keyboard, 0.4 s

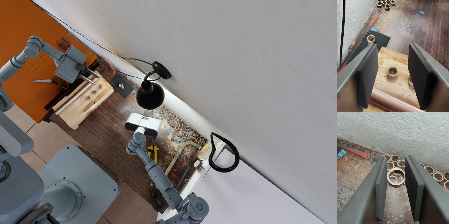R -70 1275 286, 20 68 70, 96 -1 -27, 19. L -349 1215 426, 66 69 -31, -35 -9 -93, 32. Camera 1382, 2 98 21, 100 -2 0

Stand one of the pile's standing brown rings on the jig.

R> a195 r16 w37 k2 q16 j2 x12 L> x1
